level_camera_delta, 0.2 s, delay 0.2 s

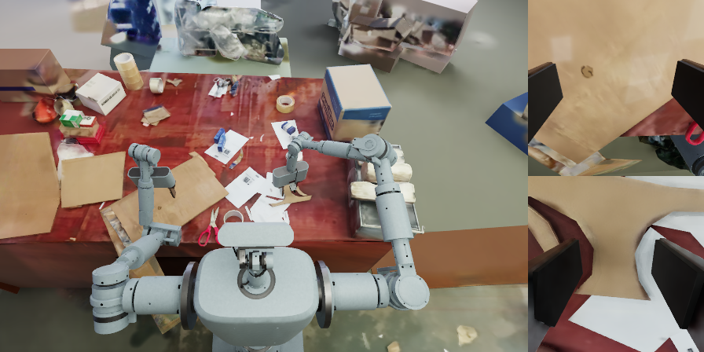R 125 1156 720, 0 100 -1, -94 0 -34, 55. L -426 1064 643, 2 100 4, 100 -2 1, 88. Camera 1188, 1 82 57, 100 -1 0

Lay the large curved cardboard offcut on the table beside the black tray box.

R501512499500500500499 L500500500500500500500
